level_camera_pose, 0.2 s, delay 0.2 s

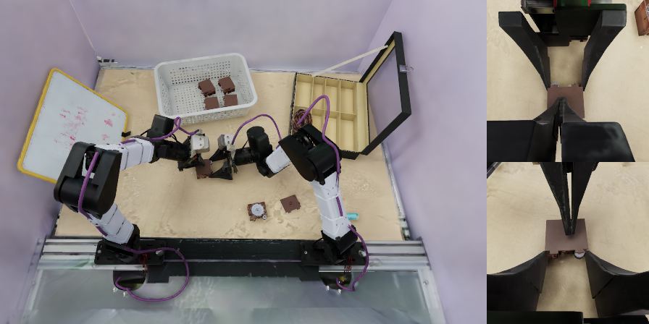R -67 953 474, -97 20 -12, -13 0 99, 56. L -95 922 474, 82 56 12, 14 1 -99, 0. Camera 975, 4 89 46, 100 -4 0
R483738369403520488487500599056 L476730368582556512514501401000

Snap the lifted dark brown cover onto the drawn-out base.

R483738369403520488487500599015 L473735364577563510517495402000
